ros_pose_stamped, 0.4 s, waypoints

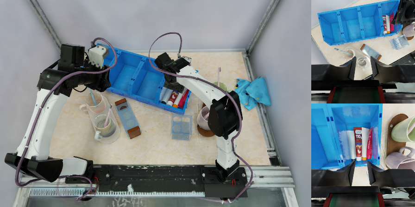R 384 -103 146, 47 -23 -85, -43 -90 1, 42. L 308 198 315, 63 -35 -69, -49 -87 0, 48. Camera -159 -26 964, 49 2 -87, 0 -100 -3
right_pose: {position: {x: 0.3842, y: -0.1029, z: 0.1460}, orientation: {x: 0.940, y: -0.208, z: 0.263, w: 0.066}}
right_gripper: {position: 0.0420}
left_pose: {position: {x: 0.3083, y: 0.1985, z: 0.3153}, orientation: {x: 0.891, y: -0.232, z: 0.378, w: 0.100}}
left_gripper: {position: 0.0477}

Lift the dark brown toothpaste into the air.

right_pose: {position: {x: 0.3842, y: -0.1029, z: 0.1460}, orientation: {x: 0.940, y: -0.208, z: 0.264, w: 0.066}}
right_gripper: {position: 0.0421}
left_pose: {position: {x: 0.3029, y: 0.1965, z: 0.3205}, orientation: {x: 0.887, y: -0.243, z: 0.377, w: 0.107}}
left_gripper: {position: 0.0490}
